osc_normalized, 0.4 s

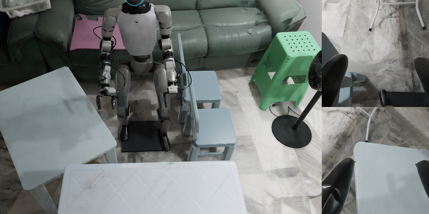R 311 -182 665, 84 6 -54, 33 -84 42, 73. L 313 197 682, 75 8 -66, 0 -99 -11, 78. Camera 1338 34 2011, -61 5 -79, 4 100 3

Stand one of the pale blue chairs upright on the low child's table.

[-0.017, 0.091, 0.296, -0.008, -0.199, 0.289, -0.86, -0.256, 0.224, 0.087, 0.007, 0.121, 0.044, -1.00]
